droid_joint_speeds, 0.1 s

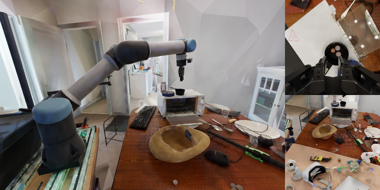R joints -164 -35 30 -93 -89 60, 796 377 344, 12 6 -99, -68 -72 -13, 26. Camera 230 -480 492, 23 93 -27, 97 -26 -5

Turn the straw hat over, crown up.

[-0.07, 0.05, -0.03, 0.10, 0.04, 0.03, 0.69]
